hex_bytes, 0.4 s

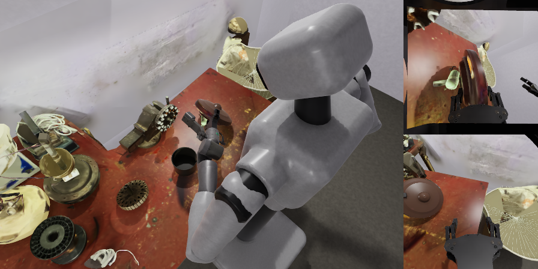R 283 763 890, -75 58 32, 37 -2 93, 72. L 40 861 678, 5 38 92, 50 -81 31, 60. Camera 975, -1 83 56, 100 1 0

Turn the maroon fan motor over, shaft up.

80080080080080080000083B88884481572098FBBC
